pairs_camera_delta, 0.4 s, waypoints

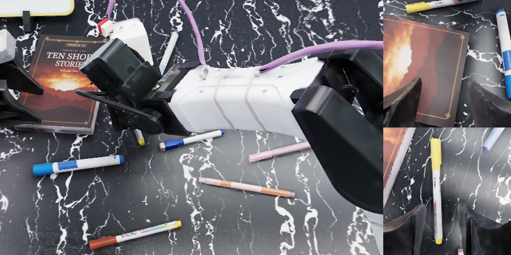R -96 -37 801, -24 -24 94, 94 -29 16, 37. L -259 -43 783, 90 14 42, 12 82 -55, 56. Camera 701, 1 -54 -84

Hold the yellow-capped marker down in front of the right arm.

R: position x=-5 y=+2 z=+0 rotation rx=+0.3 ry=-0.6 rz=+0.4 grip=-1 | L: position x=-1 y=+0 z=+1 rotation rx=+0.2 ry=-0.3 rz=-0.1 grip=-1
